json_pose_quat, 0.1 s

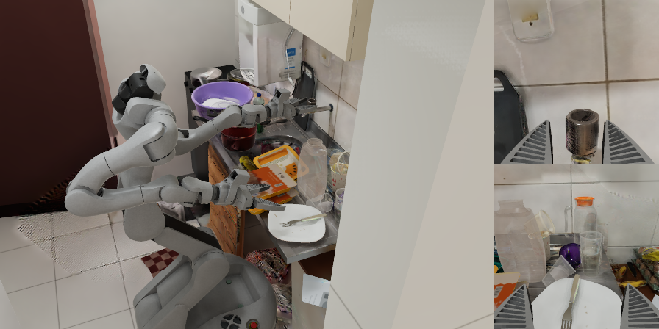R 359 -254 184, 93 1 -36, 1 -100 -1, 119. L 745 222 267, 97 21 -12, 20 -97 -9, 66. Camera -221 -1446 1234, 30 77 -56, 93 -37 0
{"right": {"position": [0.359, -0.254, 0.184], "rotation": [0.008, -0.825, 0.001, -0.565], "gripper": 0.119}, "left": {"position": [0.745, 0.222, 0.267], "rotation": [0.102, -0.747, -0.046, -0.655], "gripper": 0.066}}

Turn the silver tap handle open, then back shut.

{"left": {"position": [0.745, 0.221, 0.267], "rotation": [0.101, -0.748, -0.046, -0.655], "gripper": 0.068}}
